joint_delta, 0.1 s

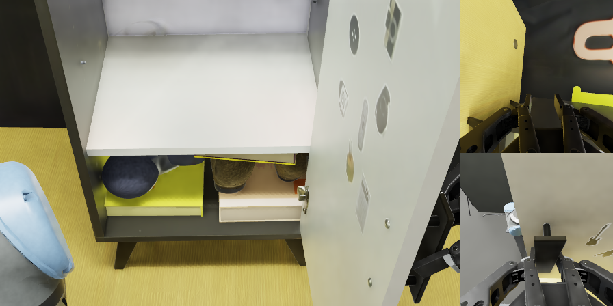R joints -64 -56 -105 -86 136 -61, 241 -138 524, -7 76 -64, 100 9 1, 32. L joints -66 -115 -155 79 82 -91, 487 354 215, 94 28 -20, 18 9 98, 40. Camera -110 38 1013, 70 1 -72, 2 -100 0

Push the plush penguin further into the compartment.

R526510488538483554468
